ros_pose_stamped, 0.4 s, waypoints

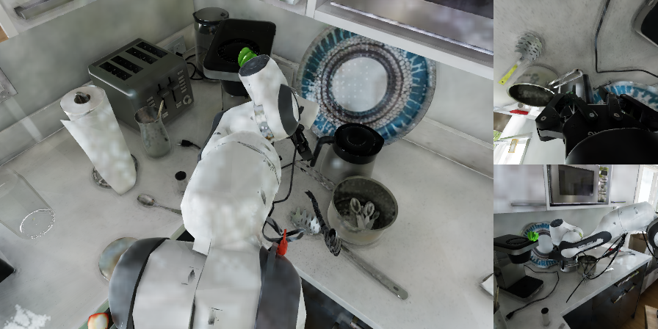R 739 -118 144, 19 -43 -88, 92 39 1, 59. Camera 119 -63 823, 62 12 -78, 18 -98 0
pose: {position: {x: 0.7389, y: -0.1184, z: 0.1444}, orientation: {x: 0.537, y: 0.808, z: -0.129, w: 0.203}}
gripper: {position: 0.0585}

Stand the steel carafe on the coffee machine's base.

pose: {position: {x: 0.7577, y: -0.1347, z: 0.1401}, orientation: {x: 0.611, y: 0.757, z: -0.148, w: 0.178}}
